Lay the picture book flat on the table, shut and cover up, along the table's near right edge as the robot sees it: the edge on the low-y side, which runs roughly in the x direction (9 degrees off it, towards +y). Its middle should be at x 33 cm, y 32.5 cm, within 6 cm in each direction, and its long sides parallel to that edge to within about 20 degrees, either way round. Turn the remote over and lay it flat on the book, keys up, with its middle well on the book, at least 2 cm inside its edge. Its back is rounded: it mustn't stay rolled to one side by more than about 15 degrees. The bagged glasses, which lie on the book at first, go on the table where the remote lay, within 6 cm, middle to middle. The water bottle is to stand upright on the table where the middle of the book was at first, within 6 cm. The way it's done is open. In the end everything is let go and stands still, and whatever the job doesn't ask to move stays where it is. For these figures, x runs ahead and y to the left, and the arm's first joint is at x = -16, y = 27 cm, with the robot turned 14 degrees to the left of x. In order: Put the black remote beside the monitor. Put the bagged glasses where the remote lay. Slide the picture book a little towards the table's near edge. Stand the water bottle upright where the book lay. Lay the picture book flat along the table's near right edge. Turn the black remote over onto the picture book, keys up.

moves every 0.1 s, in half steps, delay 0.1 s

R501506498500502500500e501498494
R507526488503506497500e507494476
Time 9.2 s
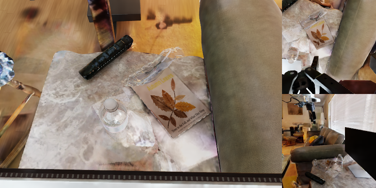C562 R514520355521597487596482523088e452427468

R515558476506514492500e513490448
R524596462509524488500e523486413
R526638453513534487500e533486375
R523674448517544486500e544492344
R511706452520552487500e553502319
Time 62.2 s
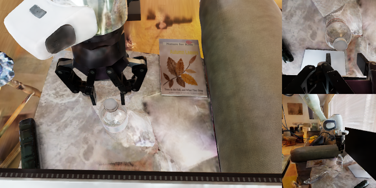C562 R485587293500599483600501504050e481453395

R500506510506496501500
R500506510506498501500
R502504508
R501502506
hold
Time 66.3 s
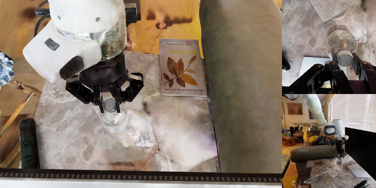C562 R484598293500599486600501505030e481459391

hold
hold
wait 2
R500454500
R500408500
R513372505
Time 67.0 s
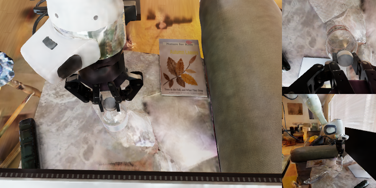C562 R484595293501599487600499505030e481456393

R526352516
R551390535
R569436552
R580476560499504504490
R554500545499504506490
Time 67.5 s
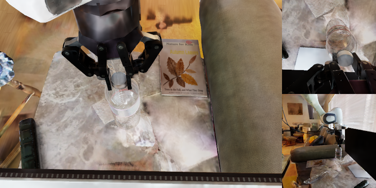C562 R495574297504599487600497507030e480446402

R552506539497504507490
R553504533497504507490
R563502535496504507490
R551500525496504507490
R556502528493504506490
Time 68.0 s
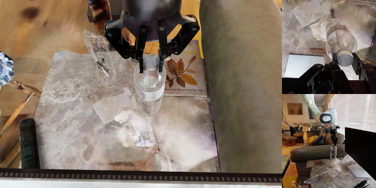C562 R506575304503599489600498507030e483445406

R560504529493504506490
R567508534493504506490
R551506523493504506490
R538532514493504504490
R524558507493506504490
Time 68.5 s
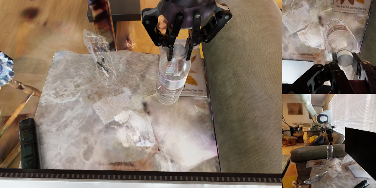C562 R518576311503599490600498508030e487445409

R519578502493506504490
R516572496493506504490
R514572491493506504490
R511564485492506502490
R508558482492506500490
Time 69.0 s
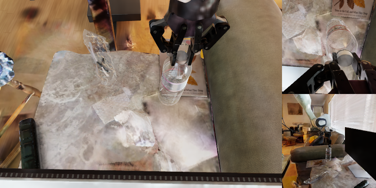C562 R521586314501599489600500508030e491448407

R508552480494506499490
R508548480494504499490
R509540477494504499490
R511536477494502499490
R512534479494502499490
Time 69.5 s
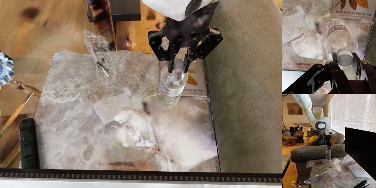C562 R520593314500599489600500506030e493452404

R512534479494502499490
R510536479494502499490
R510530479494502499490
R510524479494502499490
R510520479494502499490
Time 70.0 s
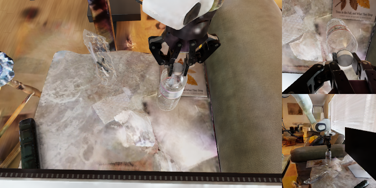C562 R521596314500599489600500506030e494454403

R510516479494502499490
R510514479494500499490
R510514479494500499490
R507514484
R506512488
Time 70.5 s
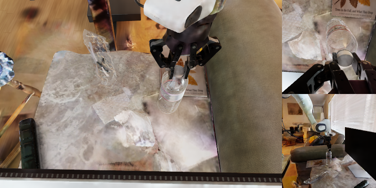C562 R521597313501599487600500506030e494455402

R503508493
hold
hold
hold
hold
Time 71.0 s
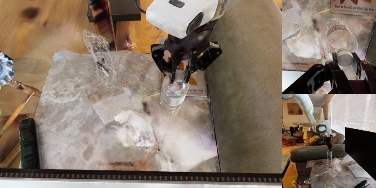C562 R522598311500599486600500506030e495456401

R499498504
R499498504
R499498504
R499498504
R499498504
hold
R499498502500502500525
R499498502500502500525
R499498502500500500525
R499498502500500500518
R499498502500500500509
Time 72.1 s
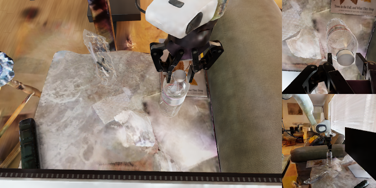C562 R522598311500599486600500505054e495456402

hold
hold
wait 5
R498456511501500496500
R499414521502500491500
R495420550505500478500
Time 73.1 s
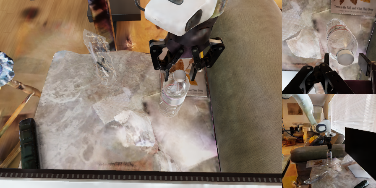C562 R522595312502599485600499505055e492453403

R490442580511500467500
R486472581511498469500
R478492583508498465500
R481504587506498464500
R486508573505496468500
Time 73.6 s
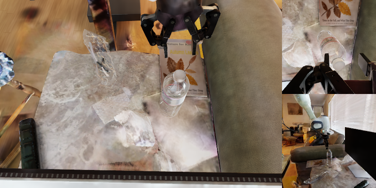C562 R522588324520597491598480501055e482445406

R487510577503496469500
R491512578502496465500
R494512571501496467500
R492516574501496467500
R495518575500498465500
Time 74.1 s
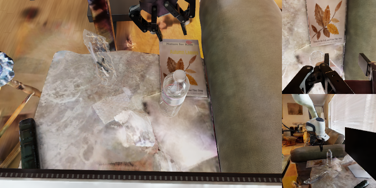C562 R519592340543590494590457498055e470442404

R502518571500496465500
R505520575500496463500
R507522574499496459500
R510524570497498462500
R508528572497498460500
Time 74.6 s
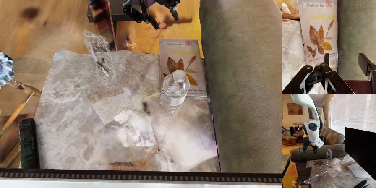C562 R518596357561579495579439497055e463442402

R510532571497500460500
R510532568497500460500
R507542564497502462500
R504552561497502462500
R502560561497502462500
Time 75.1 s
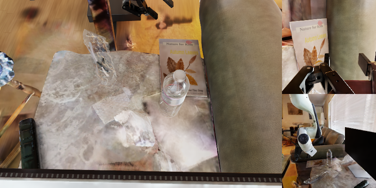C562 R518601371576565496565424497055e457446397

R498578546497502468500
R496592528498504476500
R497600515498502482500
R502586501497502486500
R503580493495500489500
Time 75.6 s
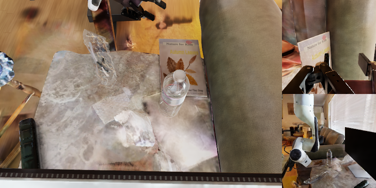C562 R516614382584553495553415495055e450461384

R503570487496498491500
R501564485494498493500
R499556486495498495500
R499550488497498495500
R500542490497498495500
